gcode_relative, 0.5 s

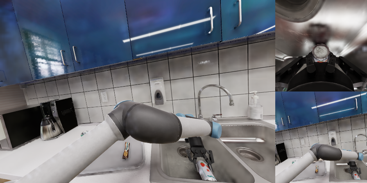R 531 -506 -96, -66 0 -75, 0 -100 0, 54. Camera 47 -309 429, 97 22 -11, 20 -97 -14

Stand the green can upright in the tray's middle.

G91 G1 X0.6 Y0.3 Z13.6 A0.1 B0.1 C0.1 S76.3
